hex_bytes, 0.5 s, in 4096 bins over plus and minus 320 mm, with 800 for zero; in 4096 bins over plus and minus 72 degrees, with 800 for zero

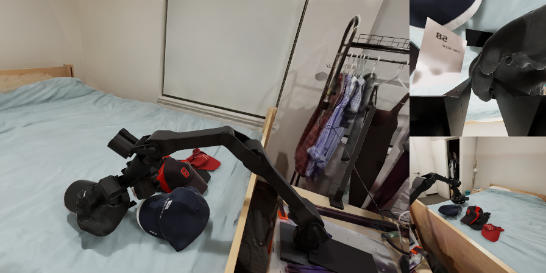R -218 464 548, -49 83 26, -55 -6 -83, 26. Camera 592, 5 42 91, 99 -11 0

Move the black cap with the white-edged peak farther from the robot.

71D6EB8AB7FB7AD7D9FFF
